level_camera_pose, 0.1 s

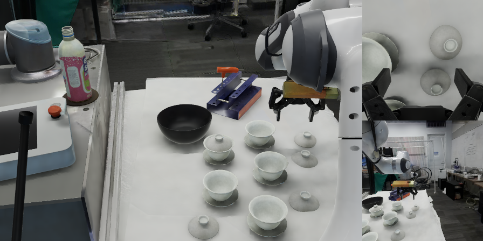R 303 641 955, 1 100 6, 100 0 -9, 85. Camera 732, -2 55 83, 100 4 0
R576660489501600506600500491085

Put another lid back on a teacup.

R584664492501600507599500488085
